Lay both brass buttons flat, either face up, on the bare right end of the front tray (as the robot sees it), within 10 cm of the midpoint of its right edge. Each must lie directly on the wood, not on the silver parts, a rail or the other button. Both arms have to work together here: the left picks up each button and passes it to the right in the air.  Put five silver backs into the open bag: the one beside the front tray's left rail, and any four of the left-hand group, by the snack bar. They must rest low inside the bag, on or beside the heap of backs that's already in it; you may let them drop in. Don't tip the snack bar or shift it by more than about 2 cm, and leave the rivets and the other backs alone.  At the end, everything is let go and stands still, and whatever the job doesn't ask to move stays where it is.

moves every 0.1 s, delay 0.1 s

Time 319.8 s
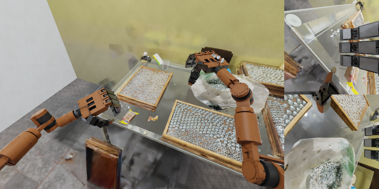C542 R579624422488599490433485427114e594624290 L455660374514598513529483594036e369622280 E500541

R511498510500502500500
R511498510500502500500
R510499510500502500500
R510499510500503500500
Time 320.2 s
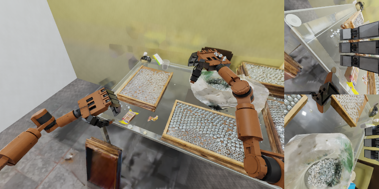C542 R583624426488599491431485429114e596621293 L455660374514598513529483594036e369622280 E500541

R510499509
R510498509500502500500
R511498510
R510498510500502500500
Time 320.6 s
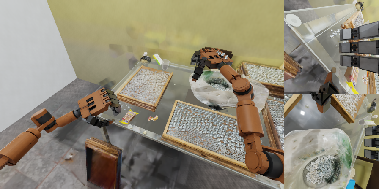C542 R588623431487599491429485431114e597619296 L455660374514598513529483594035e369622280 E500541

R509498509
R508499507500502500500
R508499506
R506499506
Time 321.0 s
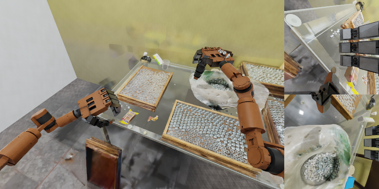C542 R591623434487599491427484433114e599616298 L455660374514598513529483594035e369622280 E500541

R506499506500501500500
R505499505
R505499505500501500500
R503499503
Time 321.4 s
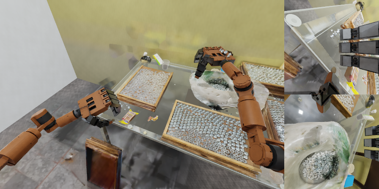C542 R594623436487599491426484434114e600615300 L455660374514598513529483594035e369622280 E500541

R502499502
R503500503500501499500
R503500503
R503499503
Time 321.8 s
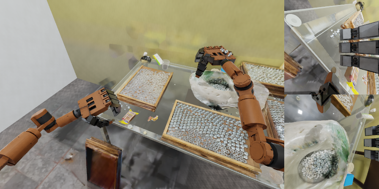C542 R595622438487599492426485435114e601614301 L455660374514598513529483594035e369622280 E500541

R502499503
R502499502
R502500502500501500500e496499501
R502500502e496498501
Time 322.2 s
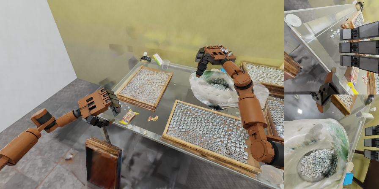C542 R597622439488599492425485436114e602612301 L455660374514598513529483594035e369622280 E500541

R501499502
R501499502
R501500501
R502500501
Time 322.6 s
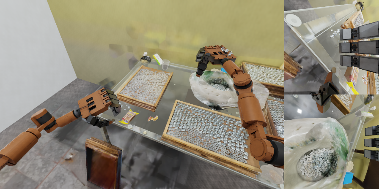C542 R597622439487599492425485436114e601612302 L455660374514598513529483594035e369622280 E500541

R502500502
R501500502500501500500
R501499502
R502499502
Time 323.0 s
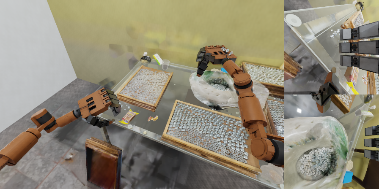C542 R598622440488599492424485436114e602611302 L455660374514598513529483594035e369622280 E500541

R502500501
R501500501
hold
hold
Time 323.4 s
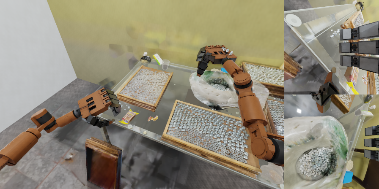C542 R598622441487599492424485436114e602611303 L455660374514598513529483594035e369622280 E500541

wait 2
R496497501500501508500e499499500
R483488503500501527500e496495503
R472474506500501549500e492489506
R469458507500500562500e491485508
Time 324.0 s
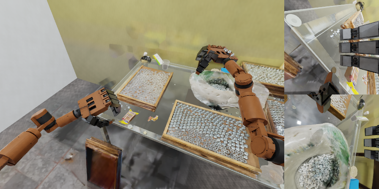C542 R594619442460591492430464438114e601609304 L455660374514598513529483594035e369622280 E500541

R475447507500500565500e491484508
R486449506501500556500e493487507
R495466504501500536500e496491504
R498486501501500515500e498496502
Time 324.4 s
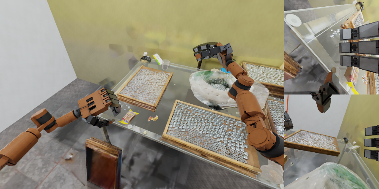C542 R586600444405531492480425437114e598604306 L455660374514598513529483594035e369622280 E500541

R499497500
hold
hold
hold
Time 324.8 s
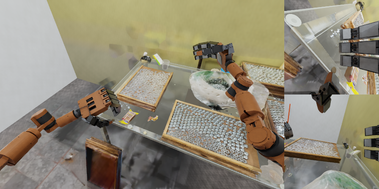C542 R585597444403524492486424437114e597603307 L455660374514598513529483594035e369622280 E500541

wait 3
L501500500
L501501500
L502501499
L502501499
L502501499
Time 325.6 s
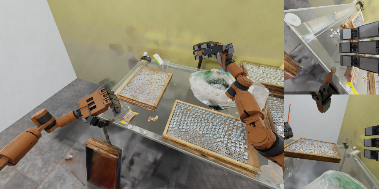C542 R585597444403524492486424437114e597603307 L455660374515598513529483594035e370623280 E500541

L502501499
L502502499
L502501499
L502501499
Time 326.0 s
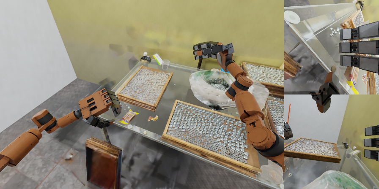C542 R585597444403524492486424437114e597603307 L456661373515598513529483594035e370623280 E500541

L502501499
hold
L500502500
L500503500
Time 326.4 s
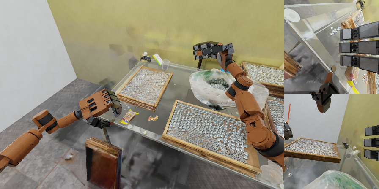C542 R585597444403524492486424437114e597603307 L457661373515598513529483594035e370623280 E500541

L501501500
L500501500
L500502500
L500502500
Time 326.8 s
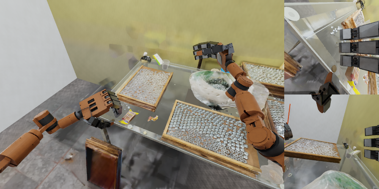C542 R585597444403524492486424437114e597603307 L457662373515598513529483594035e371623280 E500541

L500502500
L500502500
L500502500
L500502500
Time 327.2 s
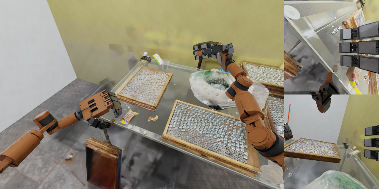C542 R585597444403524492486424437114e597603307 L457663373515598513529483594035e371624280 E500541

L500503500
L500500500
L500500500
hold
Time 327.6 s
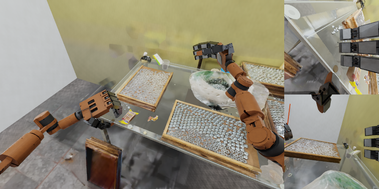C542 R585597444403524492486424437114e597603307 L457663373515598513529483594035e372624280 E500541

hold
L499501500
L498501501
L498501501
L498500501
hold
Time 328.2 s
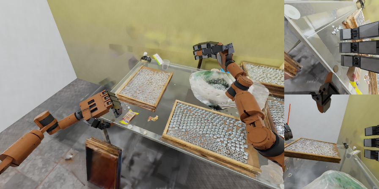C542 R585597444403524492486424437114e597603307 L457663373515598513530483594035e372624280 E500541

L499501500500500500495
L500503500500500500495
L500503500
hold
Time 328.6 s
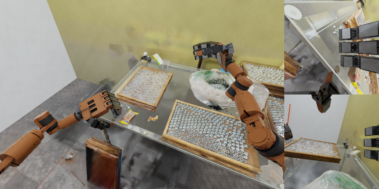C542 R585597444403524492486424437114e597603307 L456664373515598513529483594030e372623281 E500541

hold
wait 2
L498498501
L497496502
L498498501
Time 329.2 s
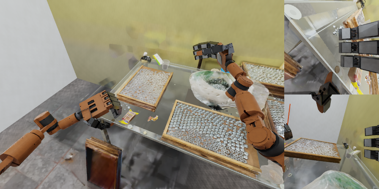C542 R585597444403524492486424437114e597603307 L456664374515598513530483594029e372623281 E500541

L499500501
L500501500
L500501500
hold
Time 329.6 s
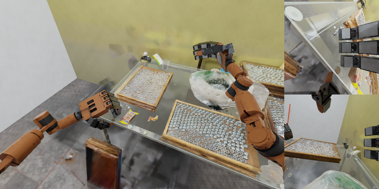C542 R585597444403524492486424437114e597603307 L455664374515598513530483594029e372623281 E500541

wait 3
L501500500
L501501500
L500501501500499501493
L500501501500499501493
L500502500500500500496
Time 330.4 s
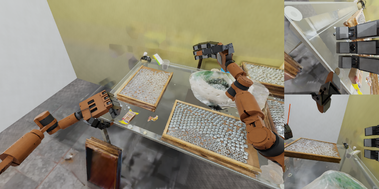C542 R585597444403524492486424437114e597603307 L456664374515598514529483594022e373623281 E500541

L500502499500501500495
L500502499
L500502500
L500502500
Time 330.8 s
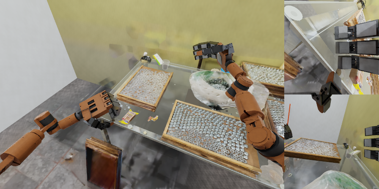C542 R585597444403524492486424437114e597603307 L456665374515598514530482594016e373623281 E500541

hold
hold
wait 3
L500499499500500499508
L499498499500499499508
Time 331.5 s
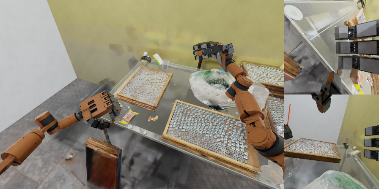C542 R585597444403524492486424437114e597603307 L455665374515598514529482594022e373623281 E500541

L499496499500499500511
L501494498499500500510
L501495499
L502497499
